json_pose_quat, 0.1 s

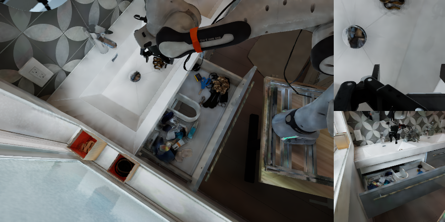R 708 -103 57, 9 7 -99, -99 7 -9, 88. Camera 554 326 751, 7 -29 -95, -97 -23 -1
{"arm": {"position": [0.708, -0.103, 0.057], "rotation": [0.058, -0.683, 0.728, -0.005], "gripper": 0.088}}

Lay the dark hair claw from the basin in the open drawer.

{"arm": {"position": [0.714, -0.142, 0.040], "rotation": [0.037, -0.693, 0.719, -0.024], "gripper": 0.087}}
